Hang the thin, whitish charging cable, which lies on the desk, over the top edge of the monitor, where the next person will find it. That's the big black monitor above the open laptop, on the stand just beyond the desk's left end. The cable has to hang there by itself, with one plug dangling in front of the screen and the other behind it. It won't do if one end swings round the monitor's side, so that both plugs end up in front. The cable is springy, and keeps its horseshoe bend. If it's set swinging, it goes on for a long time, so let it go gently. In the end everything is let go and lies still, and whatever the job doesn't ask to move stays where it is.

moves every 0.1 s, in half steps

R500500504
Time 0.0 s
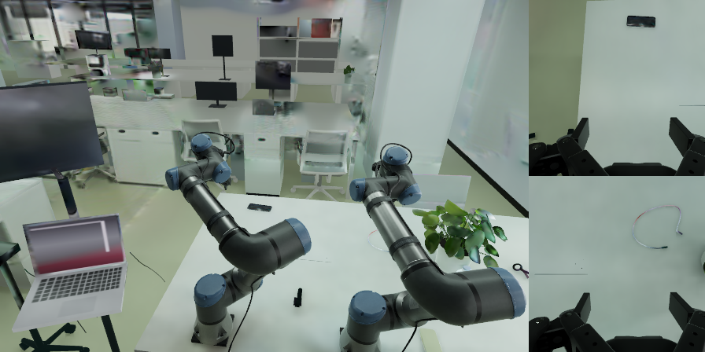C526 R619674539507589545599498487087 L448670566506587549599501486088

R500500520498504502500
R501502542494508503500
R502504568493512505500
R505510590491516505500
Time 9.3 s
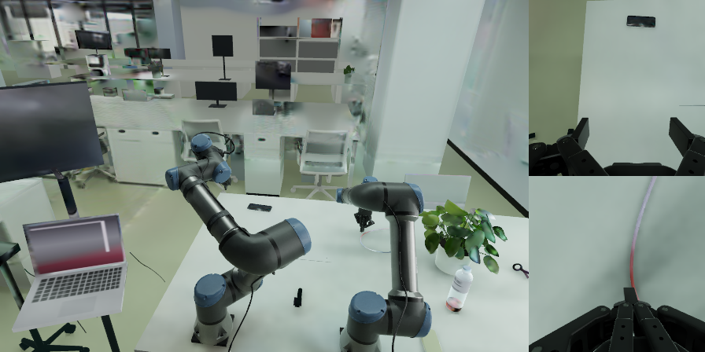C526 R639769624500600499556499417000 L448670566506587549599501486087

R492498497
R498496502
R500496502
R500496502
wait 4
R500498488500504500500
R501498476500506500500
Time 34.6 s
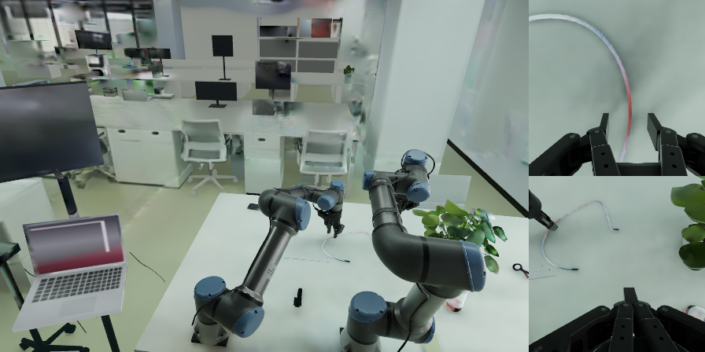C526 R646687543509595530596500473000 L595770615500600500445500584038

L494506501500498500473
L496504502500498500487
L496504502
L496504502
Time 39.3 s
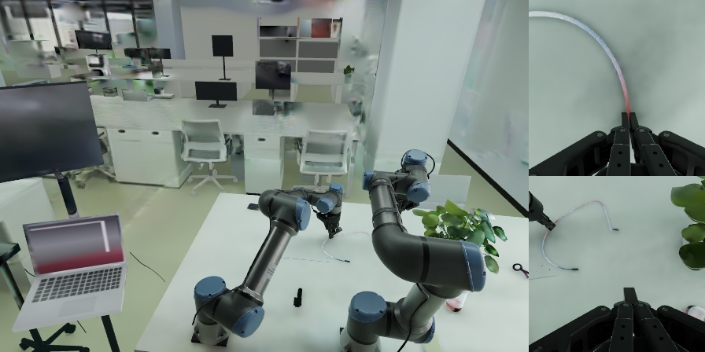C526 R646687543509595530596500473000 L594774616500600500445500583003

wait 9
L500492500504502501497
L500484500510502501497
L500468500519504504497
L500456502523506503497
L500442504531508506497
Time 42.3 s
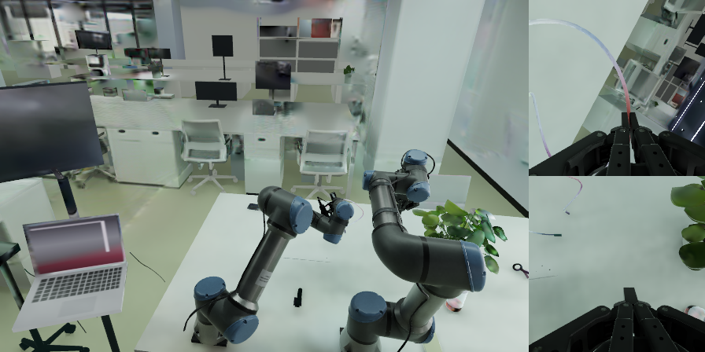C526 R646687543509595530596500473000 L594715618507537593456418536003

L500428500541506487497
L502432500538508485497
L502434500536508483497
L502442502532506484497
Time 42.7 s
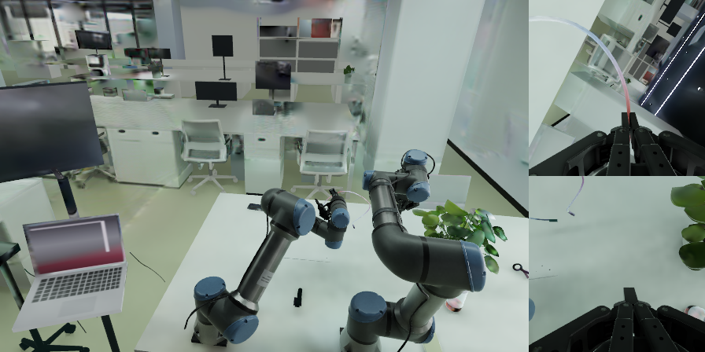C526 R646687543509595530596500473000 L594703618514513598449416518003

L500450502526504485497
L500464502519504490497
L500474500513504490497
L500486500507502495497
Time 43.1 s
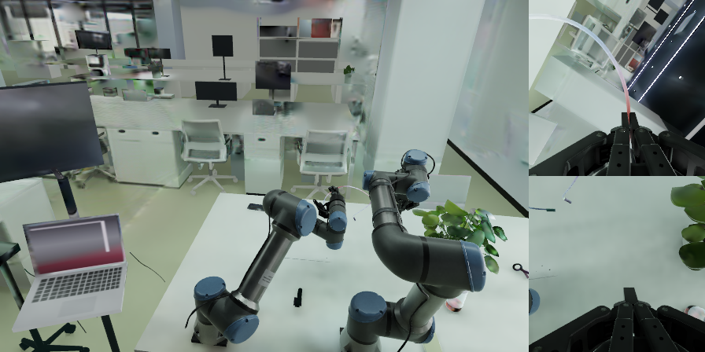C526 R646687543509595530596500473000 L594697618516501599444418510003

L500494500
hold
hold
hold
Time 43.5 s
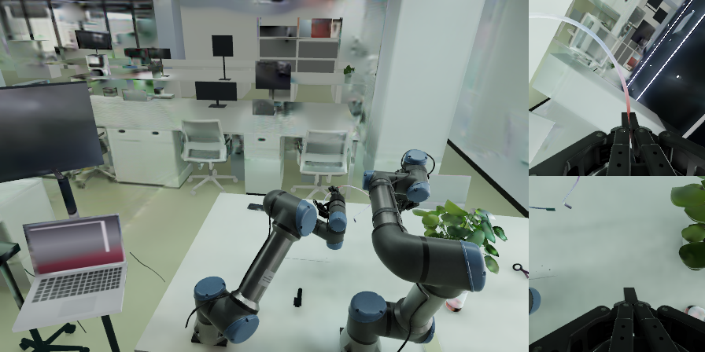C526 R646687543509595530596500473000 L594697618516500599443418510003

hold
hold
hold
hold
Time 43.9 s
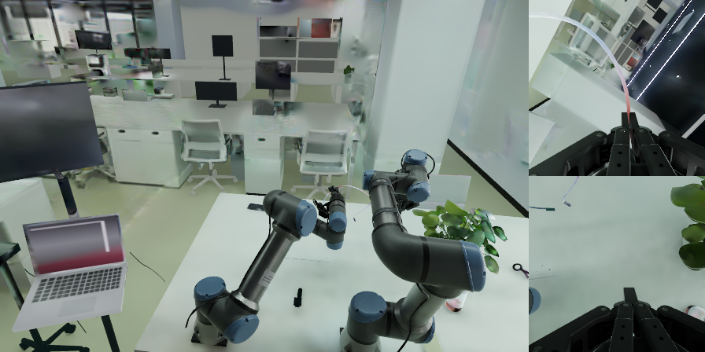C526 R646687543509595530596500473000 L594697618516500599443418509003

hold
L489492495
L479486491
L459472481500498500497
L451462476
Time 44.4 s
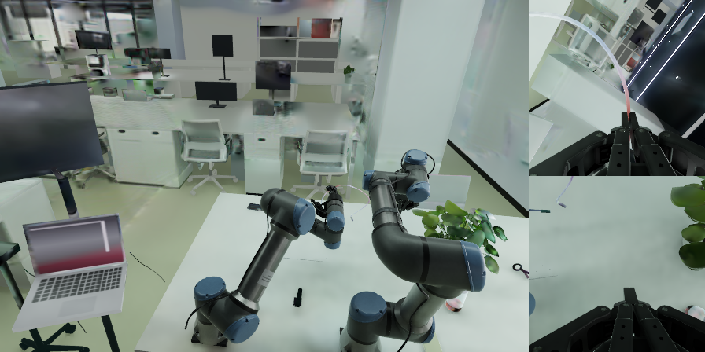C526 R646687543509595530596500473000 L590694616516500599443418509003

L432448468500496500497
L419440464500494500497
L408432457500494500497
L404432456500494500497
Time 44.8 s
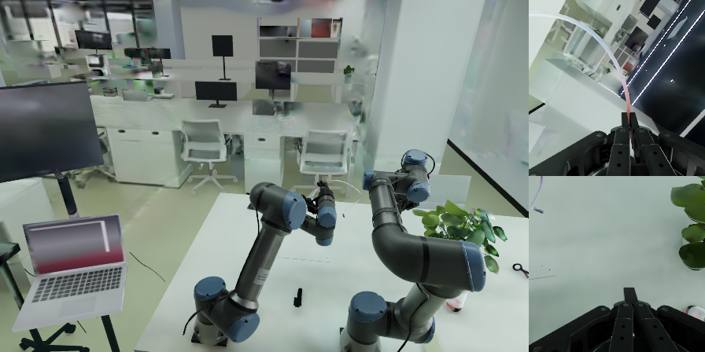C526 R646687543509595530596500473000 L575684610512500599443418507003

L402432456500494500497
L404432456500494500497
L402430454500492500497
L402430454500492500497
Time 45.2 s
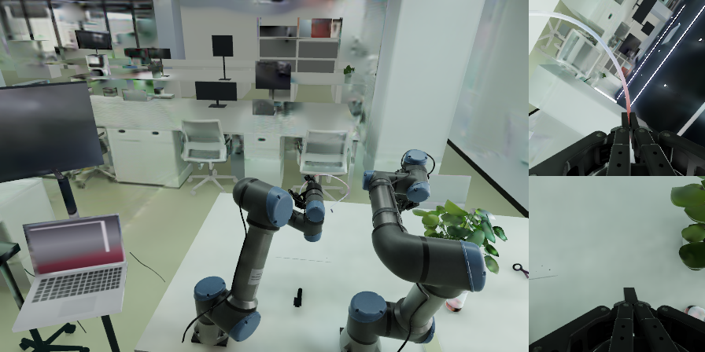C526 R646687543509595530596500473000 L558672602508500600443418505003

L402432454502492500497
L402434456502492500497
L402432454500492500497
L402432454500490500497
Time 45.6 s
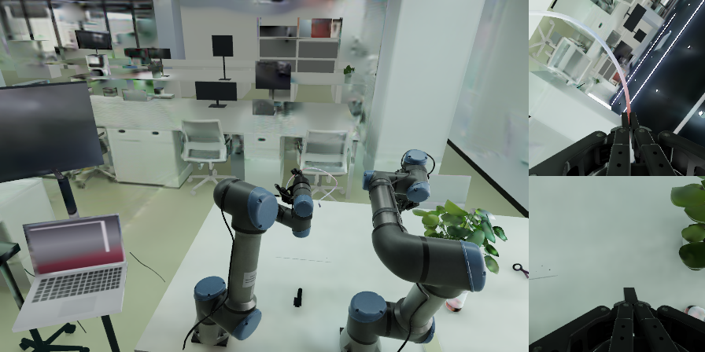C526 R646687543509595530596500473000 L540660594503500600443418501003

L402432454500490500497
L402434456500490500497
L400432454500490500497
L402432454500488500497
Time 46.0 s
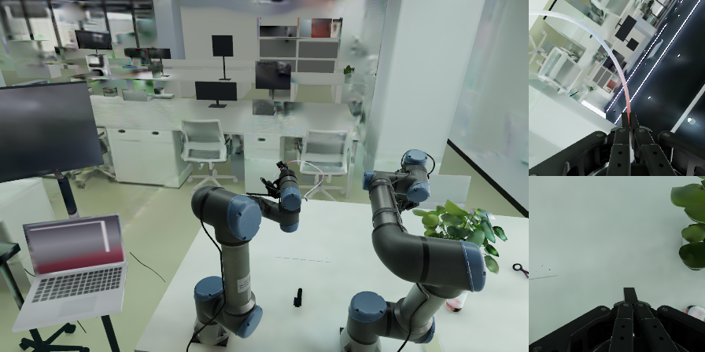C526 R646687543509595530596500473000 L523648586496500600443418498003

L402434454500488500497
L402434454500486500497
L402436454500486500497
L403434454500486500497
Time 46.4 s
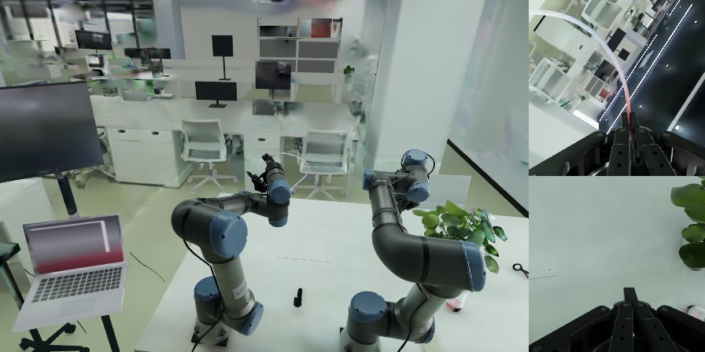C526 R646687543509595530596500473000 L505636578487500599443418493003

L400434454500484500497
L402434454500484500497
L402436454500482500497
L402432454500480500497
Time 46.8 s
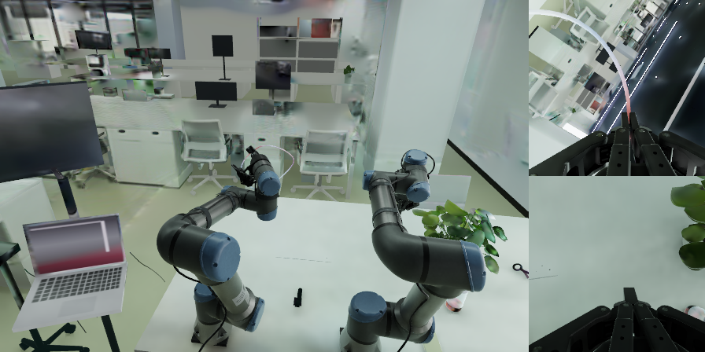C526 R646687543509595530596500473000 L487625570477500597444418487003

L402432454500480500497
L402432454500478500497
L399434452500476500497
L402434454500476500497
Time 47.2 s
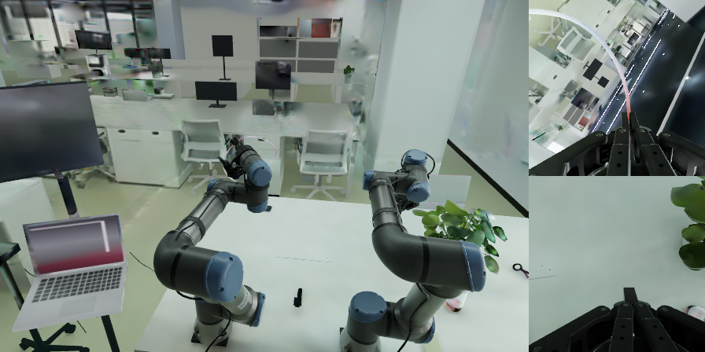C526 R646687543509595530596500473000 L469613562463500593447418479003

L399434452500474500497
L402432454502472500497
L401432452502470500497
L401434452500468500497
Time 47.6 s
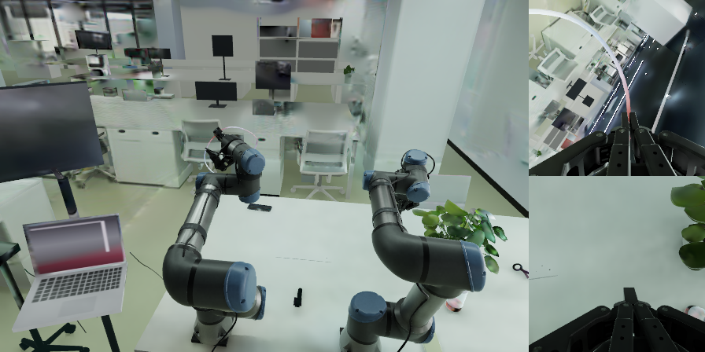C526 R646687543509595530596500473000 L451601554447500585452418470003

L401434452500466500497
L402434454500466500497
L399434452500464500497
L401434450500464500497
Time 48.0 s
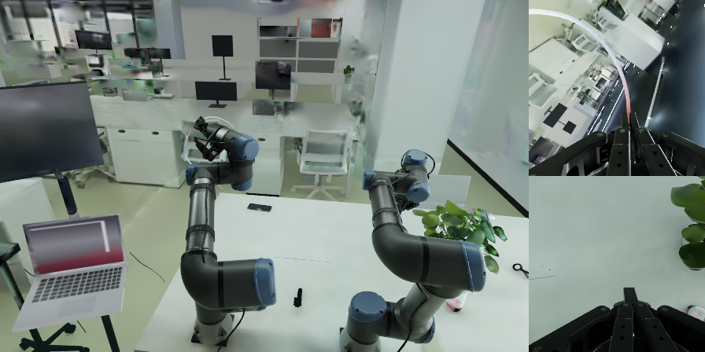C526 R646687543509595530596500473000 L433589545430500572459418460003

L403434452500462500497
L401436452500460500497
L402436454500460500497
L401434452500460500497
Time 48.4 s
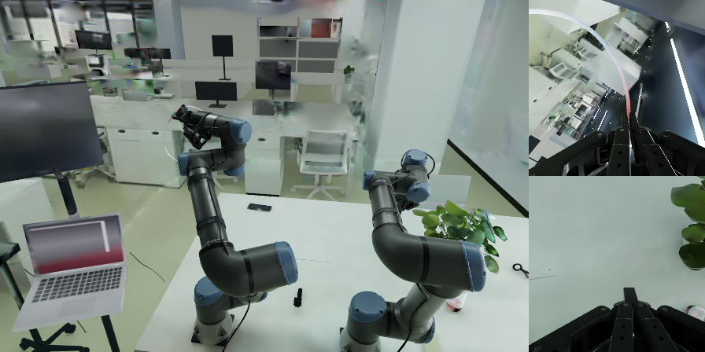C526 R646687543509595530596500473000 L416577537415499552470418451003

L406436455500462500497
L410440457500462498497
L423450463500468498497
L434456468500474500497
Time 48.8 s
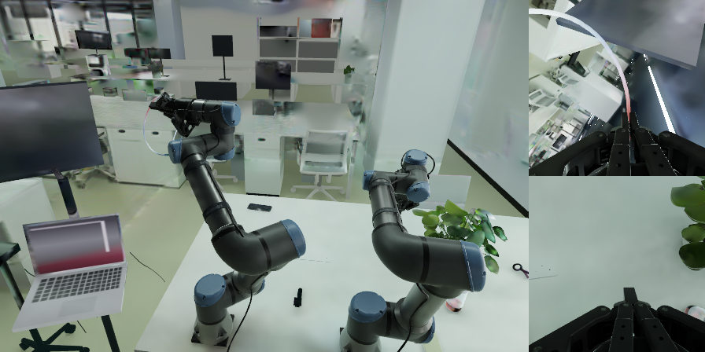C526 R646687543509595530596500473000 L400566529405500532482418446003

L451468476500482500497
L464476482500486500497
L483488492500492500497
L494496497
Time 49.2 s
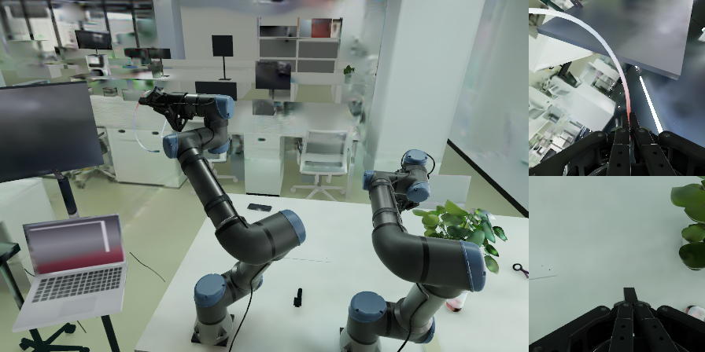C526 R646687543509595530596500473000 L394562526403500524486418444003

hold
hold
hold
hold
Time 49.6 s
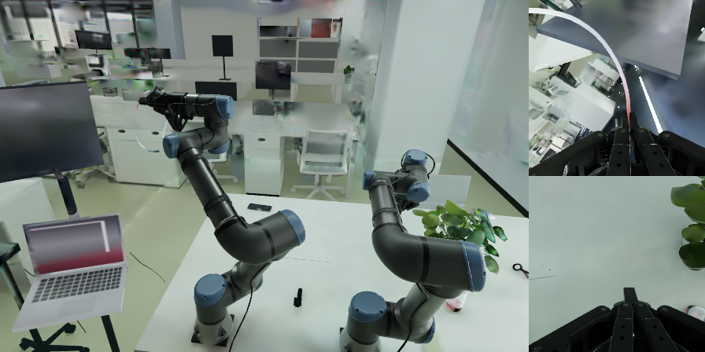C526 R646687543509595530596500473000 L394562526403500524486418444003

hold
hold
L496490497
L489478493500496500497
L480460484500492500497
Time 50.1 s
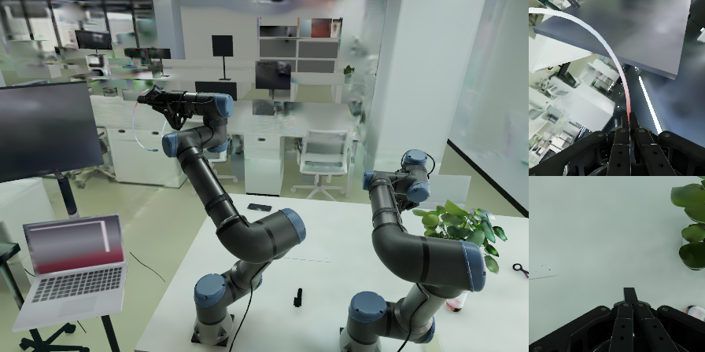C526 R646687543509595530596500473000 L393560526403500523487418444003

L475450481500490500497
L462436472500486500497
L454428469500484500497
L441422463500482500497
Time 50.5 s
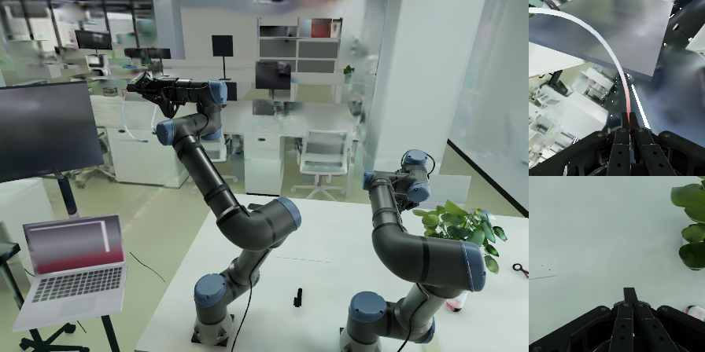C526 R646687543509595530596500473000 L386549521401499515492418443003

L436422458500482498497
L430426454500480498497
L426430453500480500497
L421438451500480500497
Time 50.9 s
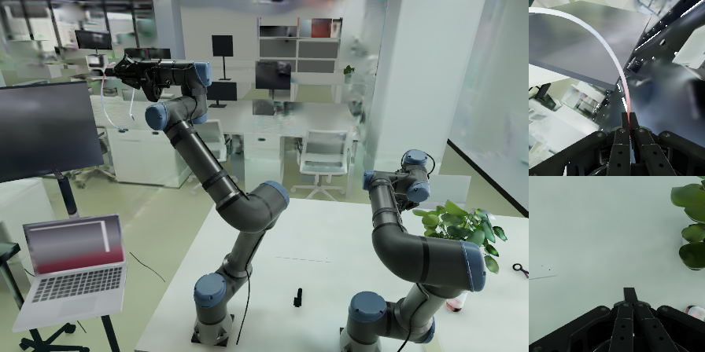C526 R646687543509595530596500473000 L374535513400500503499418443003

L419440448500480500497
L438462459500486500497
L456480473500490500497
L472494483
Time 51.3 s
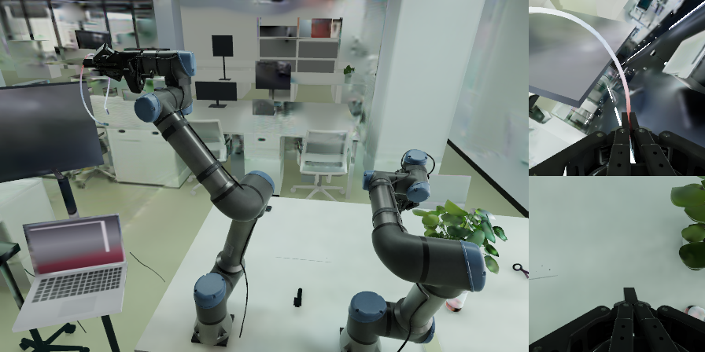C526 R646687543509595530596500473000 L364529506400500494503418443003

L472490483500494500497
L471492481
L472492483500494500497
L476492485
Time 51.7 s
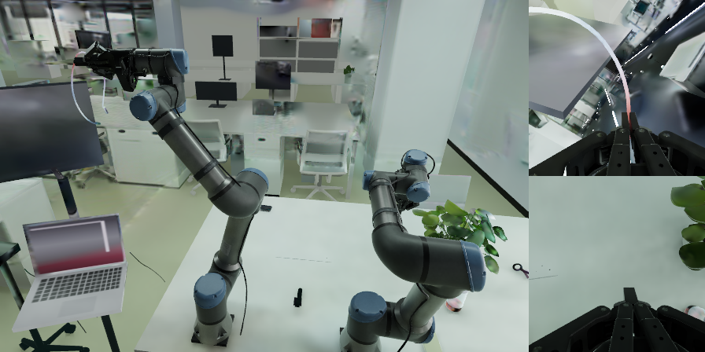C526 R646687543509595530596500473000 L359527503400500491505418443003

L474496487
L474498485500496500497
L470500484
L470500484
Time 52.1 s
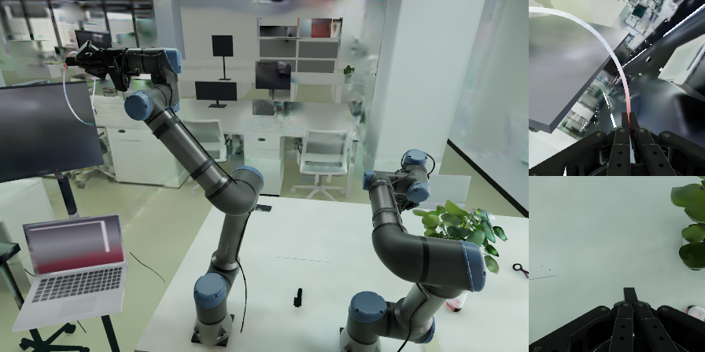C526 R646687543509595530596500473000 L354527500401500489506418443003

L469500482500496500497
L470498484
L474498485
L476500483
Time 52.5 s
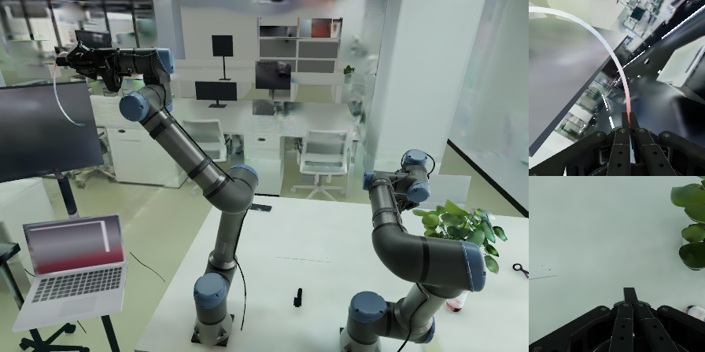C526 R646687543509595530596500473000 L349527497401500488507418443003

L474502485
L470502484500498500497
L470502484
L472502483
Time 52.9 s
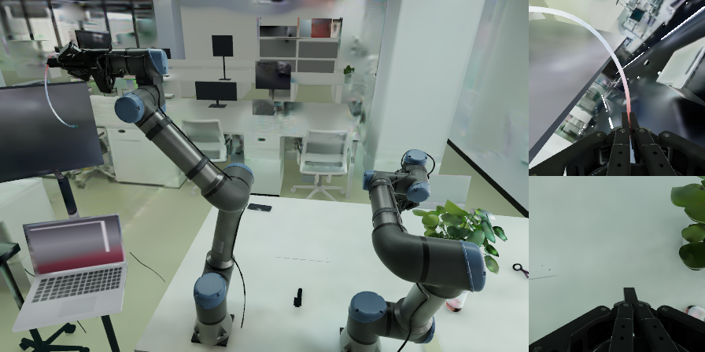C526 R646687543509595530596500473000 L344528494401500487508418443003

L472502483500498500497
L472504485
L474504483
L477504481500498500497
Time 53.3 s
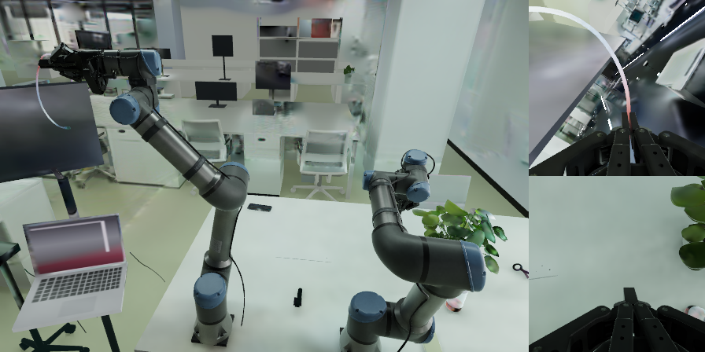C526 R646687543509595530596500473000 L339528492401500486508418443003

L473506477
L473508477500496500498
L473506477
L473508479
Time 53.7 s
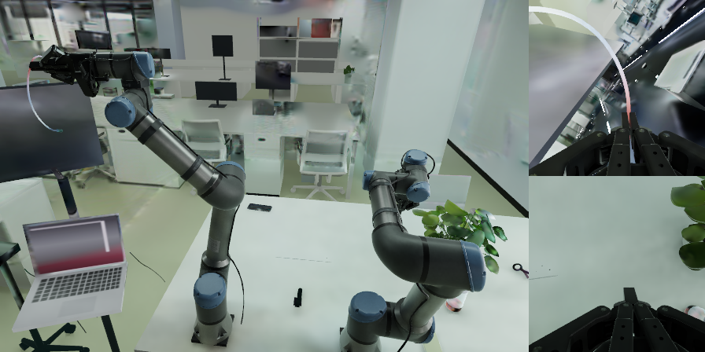C526 R646687543509595530596500473000 L335529488401500484509418443003

L477506481
L481512480500496500497
L483516480500494500497
L483522476500492500497
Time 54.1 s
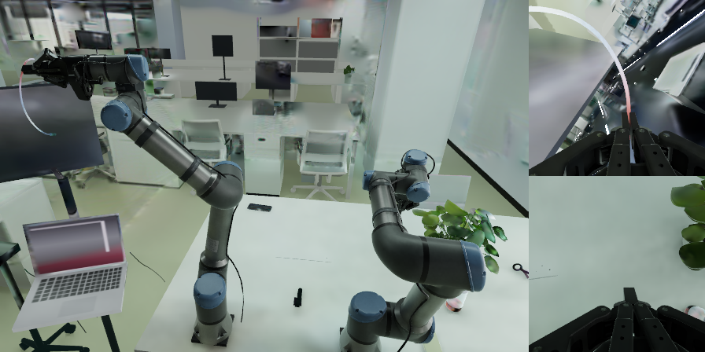C526 R646687543509595530596500473000 L331532484402500482510418444003

L485522478500492500498
L487522475500492500498
L487520477500492500497
L492514485
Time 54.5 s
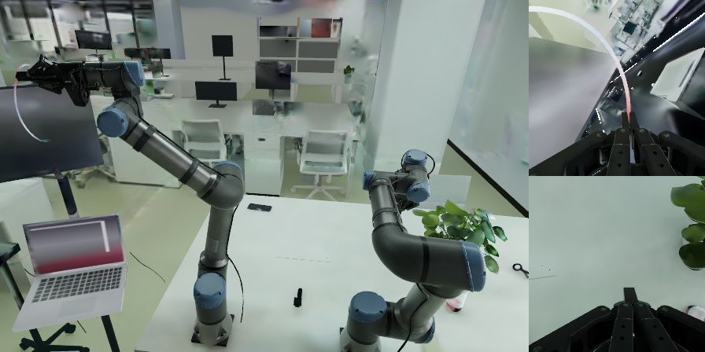C526 R646687543509595530596500473000 L329535480403500478513418444003

L499516490500494500498
L505520495500492500497
L507526495500488500497
L508524497500490500498
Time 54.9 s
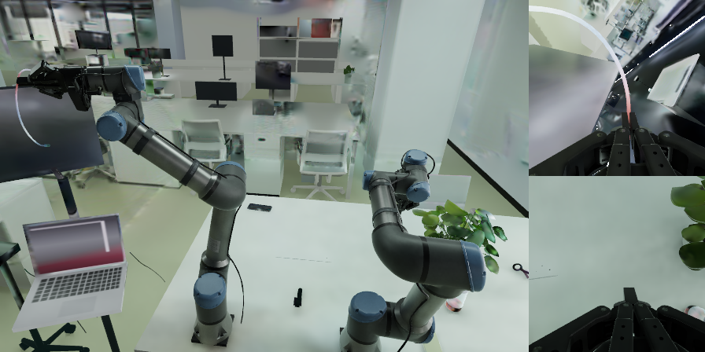C526 R646687543509595530596500473000 L329539479404500473516418445003

L507522495500490500498
L506518497500492500497
L506516497500492500497
L504514498500494500497
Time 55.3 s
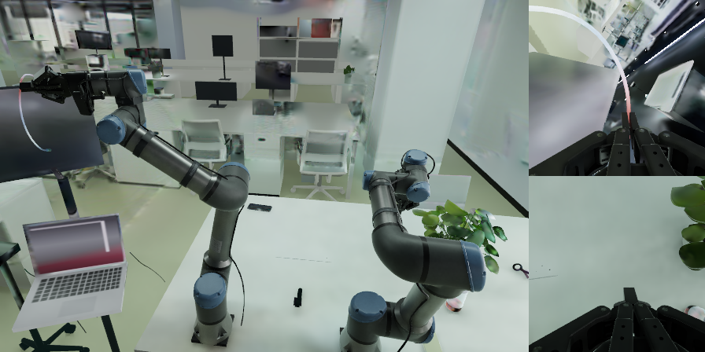C526 R646687543509595530596500473000 L330542479405500468518418446003

L504514498500494500497
L504512498
L504510500
L504510500500498500497
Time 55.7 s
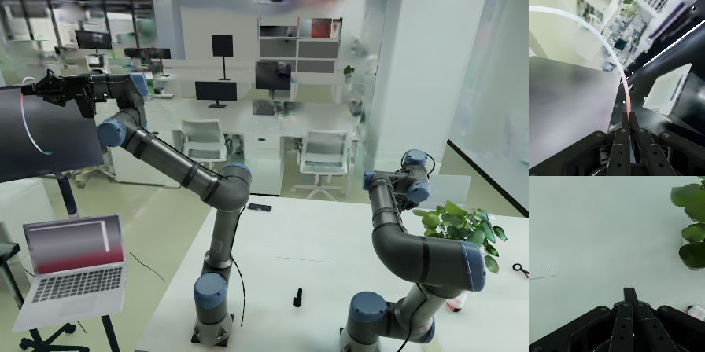C526 R646687543509595530596500473000 L331545478406500466520418446003

L502508502
L502508502
L502506500500498502497
L502508500
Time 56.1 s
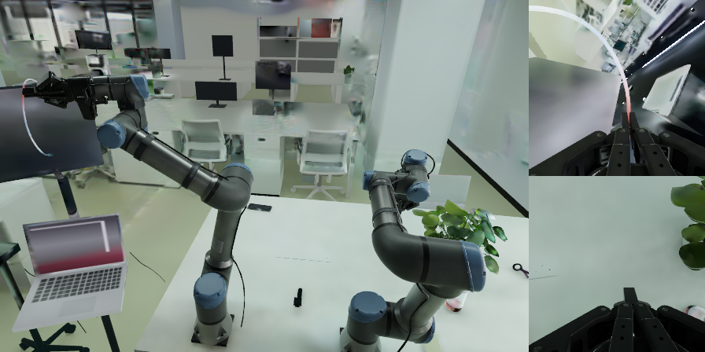C526 R646687543509595530596500473000 L331546479406500465520418446003

L502508500
L502506502
L500504502
L500504500
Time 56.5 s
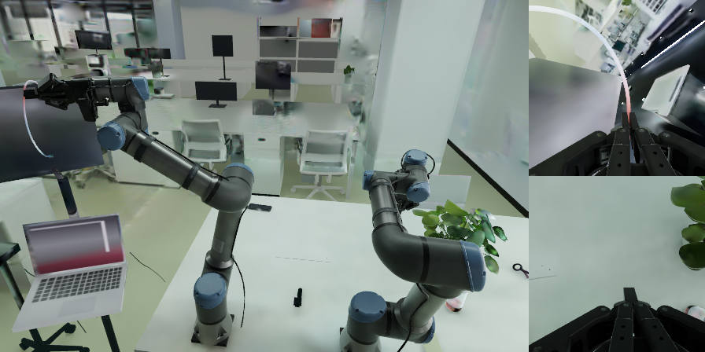C526 R646687543509595530596500473000 L331547479407499464521418446003

L502506500500498500497
L502506500
L502506500
L500506500
